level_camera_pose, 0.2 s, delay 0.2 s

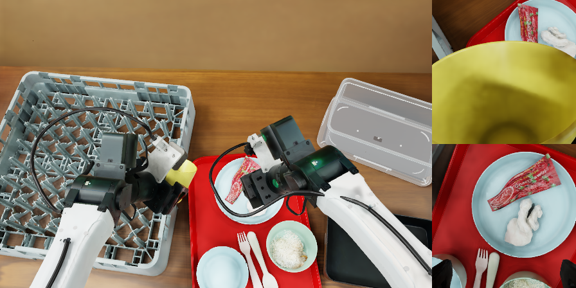R 86 709 256, -29 93 23, 87 15 46, 79. L -109 706 259, 45 82 37, 75 -12 -65, 68. Camera 891, -2 89 45, 100 2 0
R521677314471593523587515546079 L473676315545582537575488435068

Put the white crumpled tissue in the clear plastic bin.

R523697319499600502600501497067 L455681325504600508599498484028
